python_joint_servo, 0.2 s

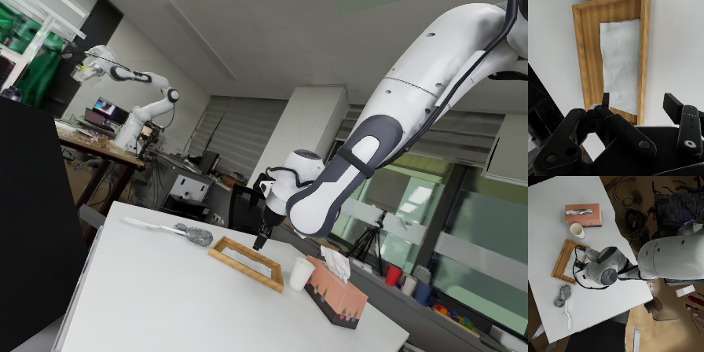R joints 47 46 -33 -112 -20 176 -19, 694 170 136, 53 -21 -82, -75 35 -57, 71. Camera 151 437 291, 95 -31 8, -32 -84 44
arm.servo_j([0.821, 0.795, -0.576, -1.946, -0.342, 3.065, -0.326])
arm.gripper.move(0.071)

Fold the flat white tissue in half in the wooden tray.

arm.servo_j([0.798, 0.787, -0.554, -1.938, -0.360, 3.049, -0.358])
arm.gripper.move(0.070)
